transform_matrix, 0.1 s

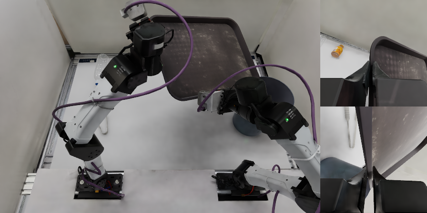R 236 -199 357, 77 32 -55, 59 -3 81, 7. L 353 59 514, 99 12 -8, 14 -91 38, 7. Camera -179 21 945, 52 2 -86, 0 -100 -2
right matrix: -0.244 0.588 0.771 0.236 0.947 -0.027 0.320 -0.199 0.209 0.809 -0.550 0.357; gripper: 0.007
left matrix: 0.025 0.136 0.990 0.353 0.389 -0.914 0.116 0.059 0.921 0.382 -0.075 0.514; gripper: 0.007

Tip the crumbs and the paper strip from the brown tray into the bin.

right matrix: -0.186 0.613 0.768 0.231 0.982 0.089 0.168 -0.202 0.035 0.785 -0.618 0.364; gripper: 0.000
left matrix: 0.127 0.150 0.980 0.353 0.431 -0.899 0.082 0.074 0.894 0.412 -0.179 0.481; gripper: 0.000
